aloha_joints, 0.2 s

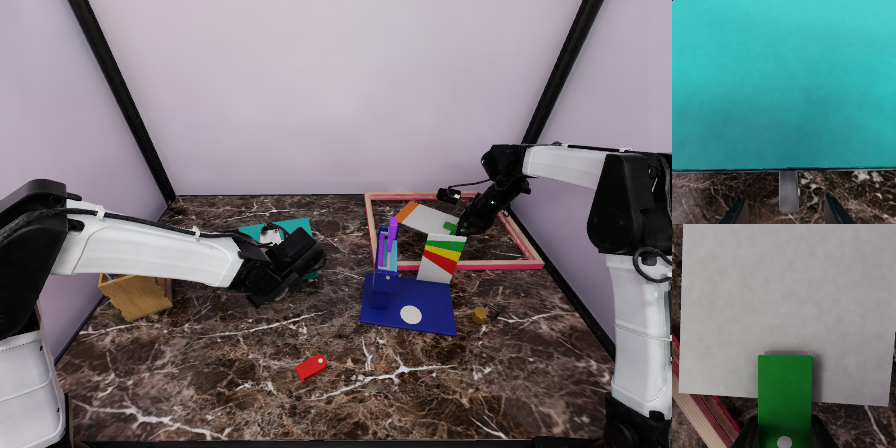R joints 6 131 110 -58 -18 -52, 487 -328 67, 17 32 -93, 83 -56 -4, 27. L joints -53 110 68 -24 -41 -56, 336 137 71, 69 15 -70, 22 -98 0, 44. Camera -89 1 581, 76 1 -65, 0 -100 -1
[-0.929, 1.924, 1.181, -0.417, -0.714, -0.985, 0.49, 0.111, 2.291, 1.924, -1.013, -0.313, -0.901, 0.30]

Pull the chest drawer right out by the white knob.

[-0.921, 1.951, 1.173, -0.378, -0.698, -0.968, 0.49, 0.125, 2.345, 1.926, -0.916, -0.285, -0.859, 0.00]
